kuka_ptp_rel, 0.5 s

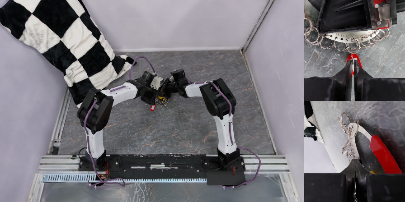R joints 26 128 73 13 -33 65, 404 28 15, 32 77 -55, -24 -50 -83, 0. L joints -34 111 72 -23 11 -3, 333 38 28, 27 -43 -86, -59 -78 20, 2. Camera -167 14 956, 48 3 -88, 1 -100 -3

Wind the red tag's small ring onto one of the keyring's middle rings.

R: PTP_REL {A1 0.03, A2 0.01, A3 -0.03, A4 0.05, A5 -0.05, A6 -0.04}
L: PTP_REL {A1 -0.01, A2 0.02, A3 -0.03, A4 0.17, A5 0.04, A6 -0.33}
L: GRIP(0.0)
